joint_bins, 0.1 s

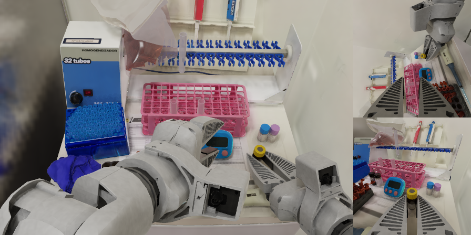R joints -81 5 3 -110 -16 -31 27, 618 -142 40, 86 29 -42, 32 -95 0, 23. L joints 66 21 29 -131 67 18 -65, 558 -27 189, 70 -45 -55, -55 14 -82, 38. Camera 230 53 612, 66 -4 -75, -4 -100 2

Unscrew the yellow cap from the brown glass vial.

125 128 124 127 124 136 123 41 126 131 130 129 126 131 130 85
